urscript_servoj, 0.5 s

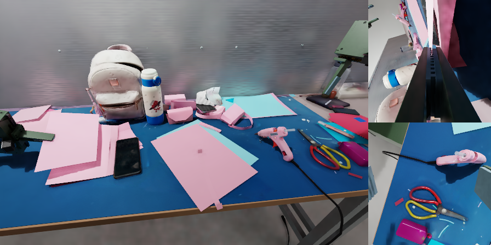R joints 52 52 -34 -70 146 105 -85, 477 -386 231, -15 31 -94, 91 42 0, 86. L joints -56 3 65 -101 14 -67 17, 510 415 82, 16 -94 -29, 20 32 -93, 1. Torso joints 386. Base. Head 0 34. Camera 137 1 394, 82 0 -57, 0 -100 0
servoj([0.9043, 0.9073, -0.5943, -1.2146, 2.5508, 1.8312, -1.4865]) # right
rq_move(0) # right
servoj([-0.9776, 0.0473, 1.1265, -1.7621, 0.2439, -1.1624, 0.3014]) # left
rq_move(253) # left
set_torso([0.386])
set_base([0.000, 0.000, 0.0000])
set_head([-0.0006, 0.5990])

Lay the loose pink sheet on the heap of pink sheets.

servoj([-0.9574, 0.0470, 1.1426, -1.7682, 0.2388, -1.1500, 0.3334]) # left
rq_move(255) # left
